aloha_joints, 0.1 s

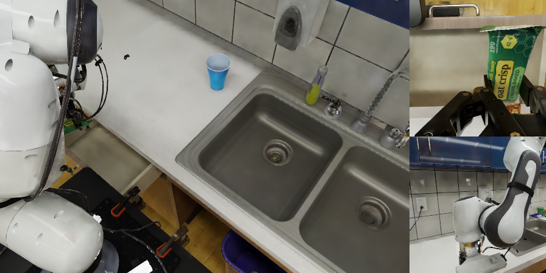R joints 12 25 39 -138 -29 152 74, 264 401 235, -5 0 -100, 1 100 0, 37. Camera 37 -351 1098, 44 36 -83, 63 -78 0
[0.216, 0.429, 0.688, -2.403, -0.509, 2.655, 1.286, 0.42]

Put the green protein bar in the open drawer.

[0.238, 0.453, 0.657, -2.395, -0.532, 2.670, 1.294, 0.00]
